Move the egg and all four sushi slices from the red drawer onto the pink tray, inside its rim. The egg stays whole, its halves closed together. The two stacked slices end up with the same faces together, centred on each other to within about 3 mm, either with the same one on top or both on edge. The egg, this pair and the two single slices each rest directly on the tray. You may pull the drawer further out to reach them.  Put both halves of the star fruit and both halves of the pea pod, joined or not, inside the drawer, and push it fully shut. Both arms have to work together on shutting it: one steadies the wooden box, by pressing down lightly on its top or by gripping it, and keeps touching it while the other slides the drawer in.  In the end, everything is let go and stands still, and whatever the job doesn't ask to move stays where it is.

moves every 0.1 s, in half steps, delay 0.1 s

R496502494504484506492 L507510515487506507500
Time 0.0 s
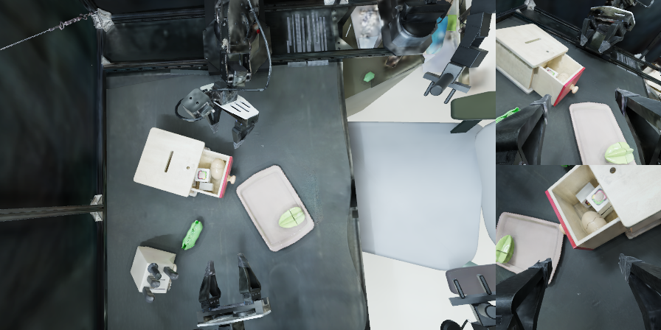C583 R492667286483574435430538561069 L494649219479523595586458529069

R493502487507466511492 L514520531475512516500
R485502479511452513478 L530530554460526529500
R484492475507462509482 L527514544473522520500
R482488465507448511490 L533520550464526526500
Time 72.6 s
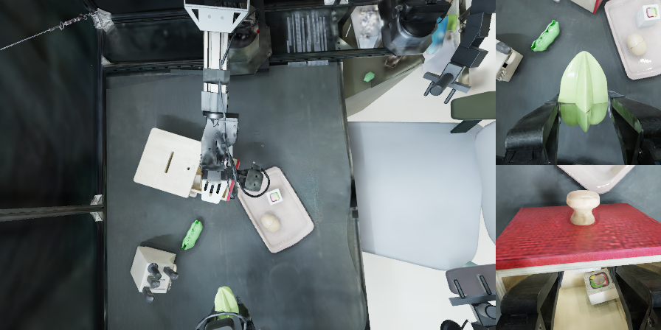C583 R484695264494599491475490404042 L495654195482582555595500530043

R489524507504504498500
R491518507
R491516507
R491518507506504500485
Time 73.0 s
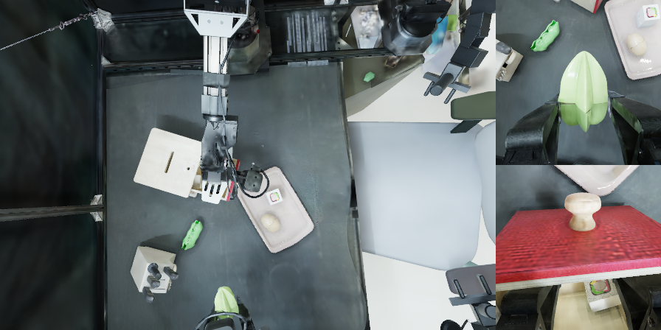C583 R484696264494599491475490404042 L495654195482582555595500530043

R491516507504504500485
R492512505504502500491
R494508504502500500492
R494510506502502500492
R496508504502502500492
R494508506
R496508506
R494508504
R496508506
R496508506
R494510506
R494508506
R494508506
R502492504504502500478
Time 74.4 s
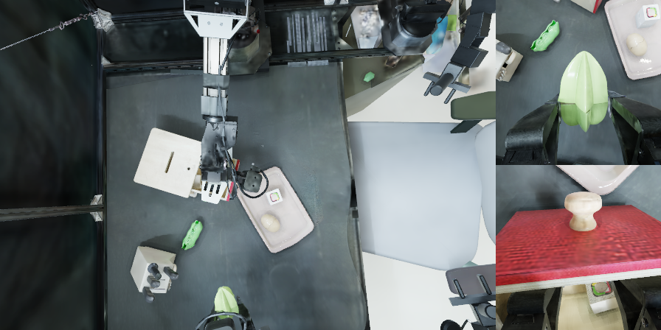C583 R484697264494599492474491404035 L495654195482582555595500530043

R512474501
R516452501
R518432495
R521396489494496500490
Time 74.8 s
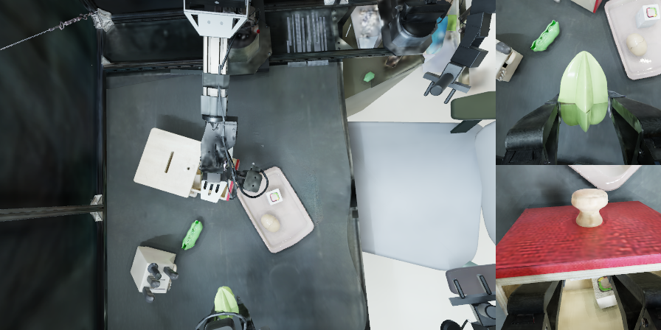C583 R484695266494600497472495404035 L495654195482582555595500530043

R519372489492496499490
R535370480492488499490
R556376470492476499490
R596422450492460497490
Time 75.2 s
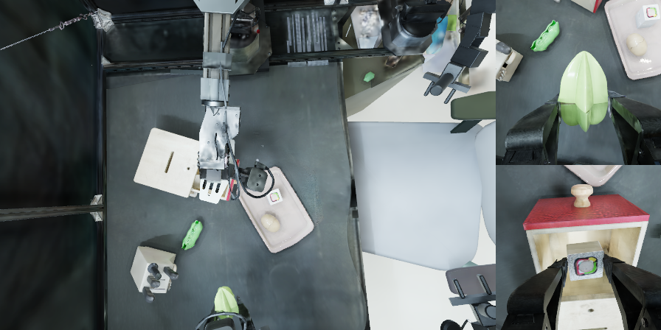C583 R487678265495600496474495404035 L495654195482582555595500530043

R625466436492448497490
R620528438492450497490
R608578447494456498490
R571594459494470498490
